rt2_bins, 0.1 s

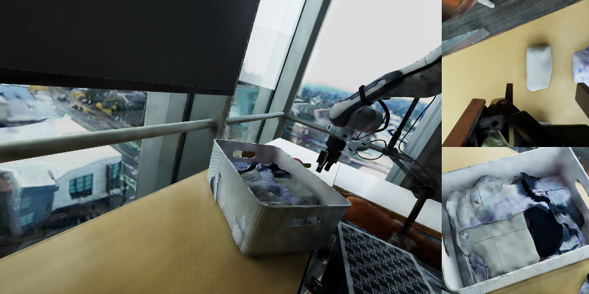R 502 -467 87, 1 1 -100, 25 97 1, 70. Camera 376 561 408, 53 -77 -35, -74 -62 25

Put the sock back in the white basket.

0 127 128 126 128 128 128 53
